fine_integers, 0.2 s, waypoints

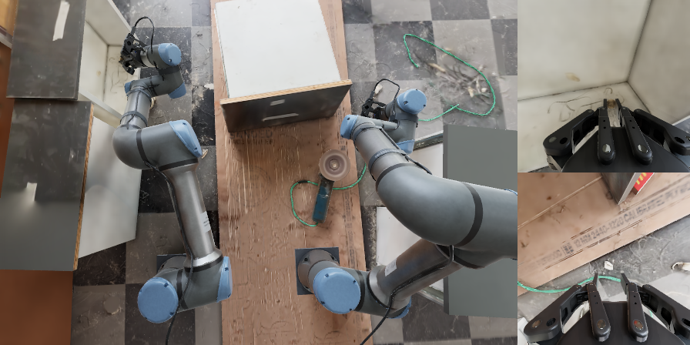R 538 -513 63, 0 0 -100, 91 -42 0, 46. L 882 506 48, 24 83 -50, 96 -28 0, 18. Camera 263 -23 1095, 11 -3 -99, -4 -100 2
53772,-51288,6334,26474,16889,15,4604,88186,50558,4831,-18447,-13774,-10570,1847

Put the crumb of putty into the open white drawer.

53789,-51271,6327,26456,16914,4,4681,88217,50847,4432,-18432,-13792,-10560,0
